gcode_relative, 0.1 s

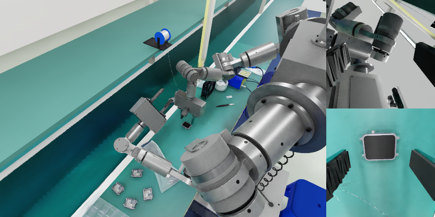R 332 35 57, 0 0 -100, 100 -6 0, 65. L 409 147 276, -14 -92 37, 54 25 80, 66. Camera 23 741 904, 39 -59 -71, -83 -56 0

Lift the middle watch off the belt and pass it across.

T1 G91 G1 X2.2 Y-1.3 Z-0.4 A-0.1 B-0.1 C-0.2 S64.4
T2 G91 G1 X0.0 Y0.0 Z0.0 A0.0 B0.0 C0.0 S65.5
